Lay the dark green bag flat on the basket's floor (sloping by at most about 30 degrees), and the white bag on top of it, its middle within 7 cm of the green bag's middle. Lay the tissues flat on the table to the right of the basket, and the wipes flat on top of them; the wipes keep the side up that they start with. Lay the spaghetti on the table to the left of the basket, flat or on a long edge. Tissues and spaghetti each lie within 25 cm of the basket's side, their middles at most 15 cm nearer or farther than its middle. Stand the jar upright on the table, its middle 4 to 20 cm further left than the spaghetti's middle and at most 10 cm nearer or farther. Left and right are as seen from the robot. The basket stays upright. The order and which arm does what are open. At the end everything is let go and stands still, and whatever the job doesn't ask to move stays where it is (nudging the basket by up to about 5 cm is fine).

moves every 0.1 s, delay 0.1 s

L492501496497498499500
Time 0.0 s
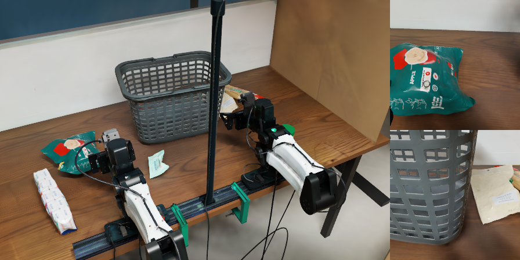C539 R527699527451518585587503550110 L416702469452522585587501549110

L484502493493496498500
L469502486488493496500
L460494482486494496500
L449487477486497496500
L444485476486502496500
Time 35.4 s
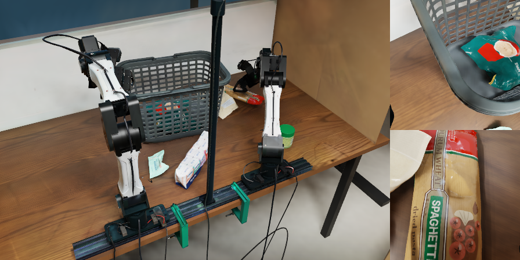C539 R545729622446571545563498578105 L421662508509563577599497490109

R493536497496501500500 L443517440499461499500
R495527496496501500500 L445522437498460499500
R496520495495501500500 L447524436498459499500
R497514495496501500500 L450529434498458499500
R497511496497501500500 L453531432498458499500
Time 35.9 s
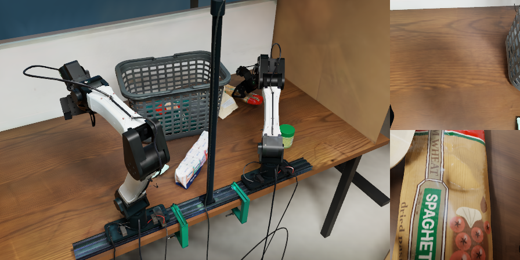C539 R544736622446571545563499578105 L401669480471563572592497540109

R497511496497501500500 L456534429498458499500
R497511496497501500500 L458534428498458500500
R498510496497501500500 L462535429497458499500
R498508497 L466536429497459499500
R499505498 L471532436497464499500
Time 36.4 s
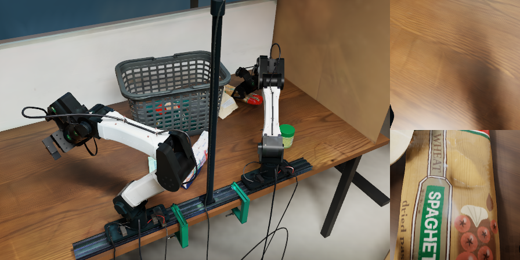C539 R543738621446572543564501577105 L387682451438563546558498582109

R500502500 L476528443497468499500
L481520457498476499500
L485516467498481499500
L490509480499487499500
L493505489499492500500
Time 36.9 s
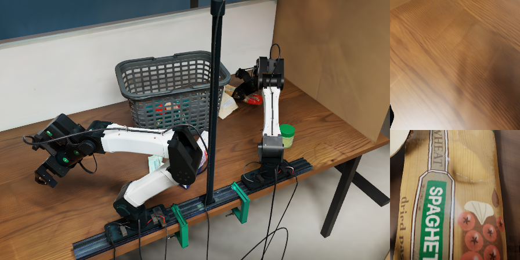C539 R543740621446573543564502577105 L380692432427565521527499596109

L494502493499494500500
L495502494499495500500
L495502495499495500500
L495502495499496500500
L496503496499497499500
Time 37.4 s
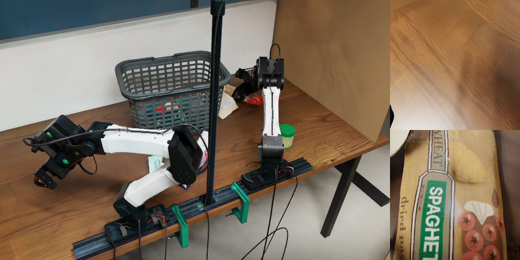C539 R543740621446573543564502577105 L379692431425564519524500597109

L497502498
L498501499
hold
hold
hold
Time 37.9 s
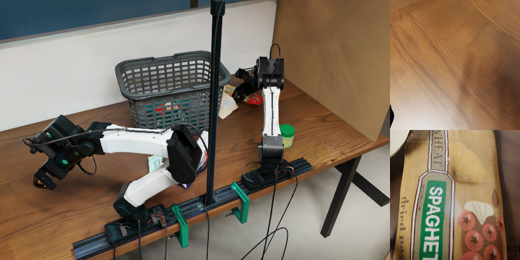C539 R543740621446573543564502577105 L379692430425564517522500598109

hold
R500499501501500500460
R500499500500499500460
R500499500500500500460
R500499500500500500460
R500499500500500500460
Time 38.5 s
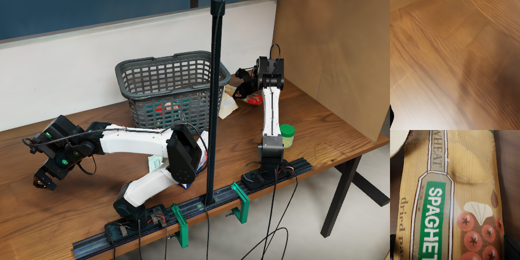C539 R543740621446573543564502577075 L379692430425564517522500598109

R500499500500500500460
R500499500500500500460
hold
R509497502
R519494504
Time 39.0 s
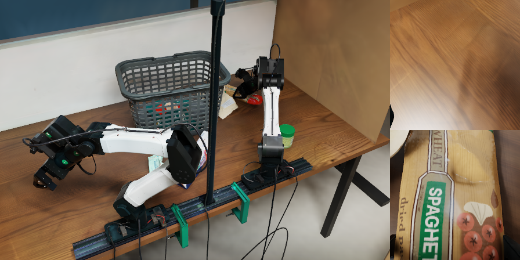C539 R543740621446573543564502577074 L379692430425564517522500598109

R526490506
R533487508
R538478508504500500490
R539470507505501500490
R534454505506501500490
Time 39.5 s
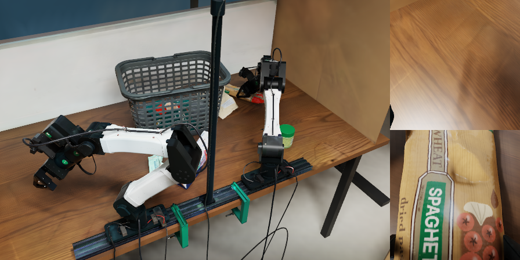C539 R549739621446575538563506577074 L379692430425564517522500598109

R527439505507501501490
R516424502509501501490
R509414498511502502490
R499395482511505502490
R494369470513507502490
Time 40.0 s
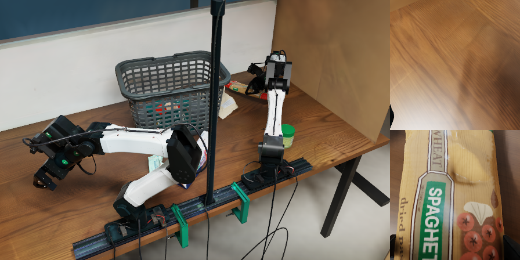C539 R558733617449579535567510574074 L379692430425564517522500598109

R488352461515511502490
R483351455515513502490
R478366445512516502490
R475385439508517503490
R470402432505518503490
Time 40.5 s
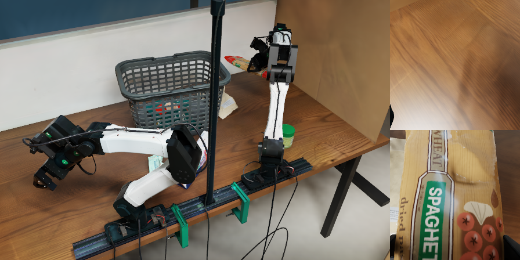C539 R555690600458576549578502563074 L379692430425564517522500598109

R470409430505519503490
R467415426506519502490
R465419423507517502490
R456432422507512503490
R451445422507507503490
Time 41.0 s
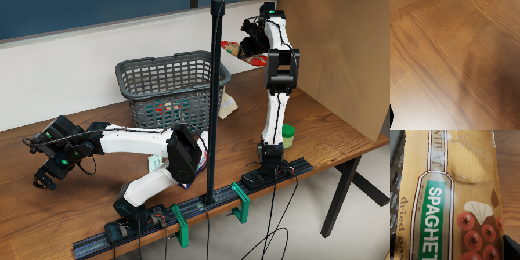C539 R540661571468577555587501549074 L379692430425564517522500598109

R444461425506501503490
R442472427504498503490
R440478432504495503490
R440482435504493503490
R439483440505493503490
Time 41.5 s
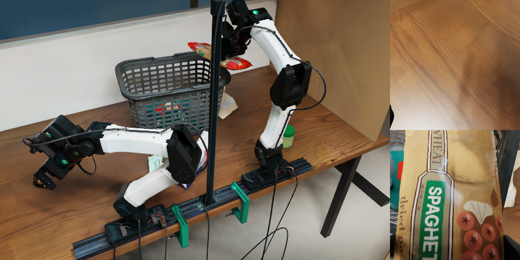C539 R509651540460576551579501561074 L378692430425564517522500598109

R439482443505493504490
R437479449506495505490
R433477456506496506490
R430480460506497506490
R429481462505496507490
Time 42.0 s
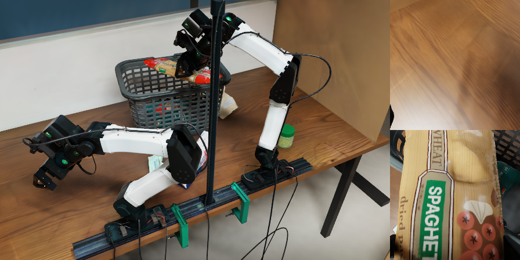C539 R476651512450578538561501579074 L378692430425564517522500598109

R428485464505496507490
R427488465505494508490
R427499468504493508490
R427507471504493507490
R428517478504493508490
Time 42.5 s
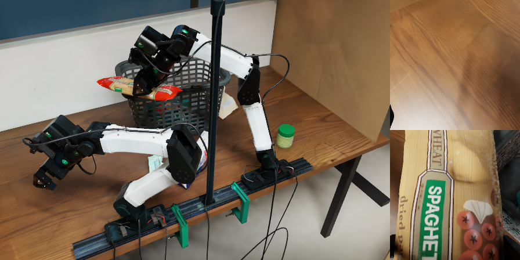C539 R441658492445578529547500588074 L378692430425564517522500598109

R428524482503492508490
R434533488503492507490
R436537492503491507490
R444541499503495507490
R451542504503498507490
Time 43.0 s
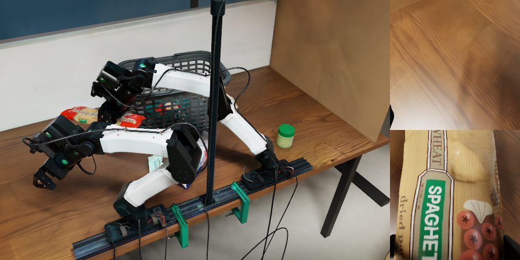C539 R408687483441578522535500594074 L378692430425564517522500598109

R463539514503506507490
R473539522503513506490
R489535530503523505490
R499532536503530505490
R513525541504537505490
